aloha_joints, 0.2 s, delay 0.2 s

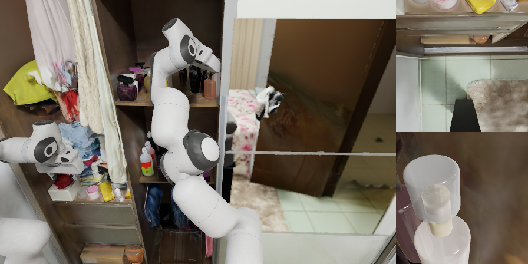R joints -99 -42 73 -64 17 93 85, 585 -270 728, 45 -54 -71, -77 -64 0, 27. L joints 0 -38 1 -159 1 120 46, 325 391 301, -2 0 -100, -1 -100 0, 78. Camera -440 -254 1005, 86 3 -51, 4 -100 0
[0.006, -0.670, 0.013, -2.781, 0.014, 2.094, 0.805, 1.00, -1.732, -0.740, 1.273, -1.117, 0.293, 1.625, 1.479, 0.34]

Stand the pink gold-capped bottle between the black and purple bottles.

[0.006, -0.670, 0.013, -2.781, 0.014, 2.094, 0.805, 1.00, -1.837, -0.716, 1.322, -0.969, 0.302, 1.547, 1.475, 0.00]
